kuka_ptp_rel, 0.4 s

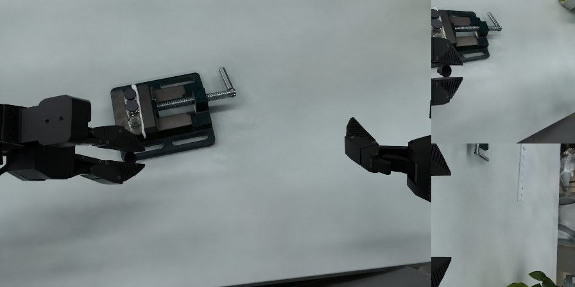R joints 5 -29 -8 -139 -62 68 -34, 486 -243 136, 81 10 -58, 13 -99 0, 108. L joints -97 58 -115 -101 38 7 -36, 476 107 99, 18 -61 -77, -94 11 -31, 18. Camera 157 28 771, 44 -5 -90, -12 -99 0

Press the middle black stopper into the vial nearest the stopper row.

R: PTP_REL {A1 -3.21, A2 -0.99, A3 2.86, A4 1.42, A5 -0.62, A6 1.22, A7 0.98}
R: GRIP(67.2)
L: PTP_REL {A1 4.10, A2 3.98, A3 1.93, A4 -3.14, A5 9.09, A6 2.35, A7 12.45}
L: GRIP(3.0)
